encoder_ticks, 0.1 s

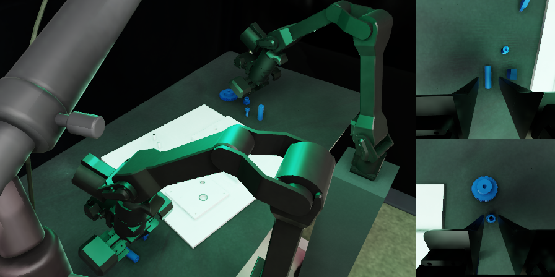R joints -11 106 68 -26 0 0, 419 -331 42, 43 -9 -90, -20 -98 0, 26. L joints 11 88 51 -36 3 11, 309 301 44, 30 0 -95, -1 -100 0, 36. Camera -68 533 652, 46 -62 -63, -80 -60 0
1926,3255,2823,1749,2051,2052,26,2177,3054,2631,1640,2086,2175,36

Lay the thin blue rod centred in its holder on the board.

1926,3255,2823,1749,2051,2052,26,2177,3067,2611,1673,2084,2169,27
